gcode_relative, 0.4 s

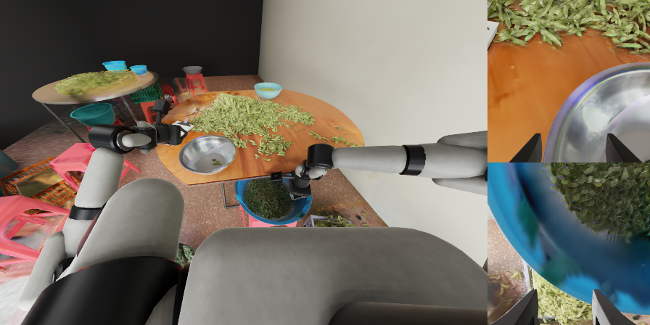R 361 -150 -33, -1 1 -100, 98 -20 -2, 32. L 530 311 157, 84 -24 -49, -26 -96 3, 37. Base. Camera 63 60 468, 70 0 -72, 0 -100 0

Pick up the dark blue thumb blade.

T1 G91 G1 X3.6 Y-2.1 Z53.0 A2.9 B-1.3 C-0.8 S32.8
T2 G91 G1 X-2.1 Y-45.2 Z0.3 A-0.8 B-3.0 C-8.2 S37.1
